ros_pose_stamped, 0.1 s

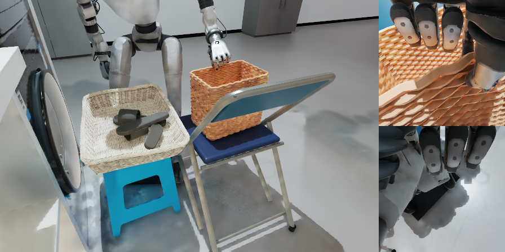R -190 -142 167, -44 74 -51, -42 33 85, 90, tips -35 -58 129, -40 -171 116, -7 -90 78, 6 -95 73, 20 -99 74. L -32 338 276, 0 -9 -100, 92 40 -4, 8, tips -1 85 134, -2 107 134, 3 91 84, 15 95 78, 26 99 74. Camera 894 293 615, -83 -6 -56, -7 100 0
right_pose: {position: {x: -0.1899, y: -0.1417, z: 0.1674}, orientation: {x: 0.309, y: -0.811, z: -0.489, w: 0.084}}
right_gripper: {position: 0.0900}
right_thumb: {thumb_x: -0.0350, thumb_y: -0.0581, thumb_z: 0.1289}
right_index: {index_x: -0.0399, index_y: -0.1707, index_z: 0.1156}
right_middle: {middle_x: -0.0072, middle_y: -0.0899, middle_z: 0.0781}
right_ring: {ring_x: 0.0057, ring_y: -0.0946, ring_z: 0.0734}
right_little: {little_x: 0.0205, little_y: -0.0991, little_z: 0.0738}
left_pose: {position: {x: -0.0319, y: 0.3375, z: 0.2759}, orientation: {x: 0.548, y: 0.835, z: -0.038, w: 0.024}}
left_gripper: {position: 0.0078}
left_thumb: {thumb_x: -0.0008, thumb_y: 0.0848, thumb_z: 0.1342}
left_index: {index_x: -0.0018, index_y: 0.1069, index_z: 0.1337}
left_middle: {middle_x: 0.0027, middle_y: 0.0909, middle_z: 0.0841}
left_ring: {ring_x: 0.0148, ring_y: 0.0949, ring_z: 0.0778}
left_little: {little_x: 0.0261, little_y: 0.0992, little_z: 0.0744}

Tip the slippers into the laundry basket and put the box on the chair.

right_pose: {position: {x: -0.1900, y: -0.1416, z: 0.1674}, orientation: {x: 0.310, y: -0.811, z: -0.489, w: 0.084}}
left_pose: {position: {x: -0.0322, y: 0.3406, z: 0.2779}, orientation: {x: 0.547, y: 0.836, z: -0.033, w: 0.024}}
left_gripper: {position: 0.0000}
left_thumb: {thumb_x: -0.0007, thumb_y: 0.0846, thumb_z: 0.1342}
left_index: {index_x: -0.0018, index_y: 0.1073, index_z: 0.1339}
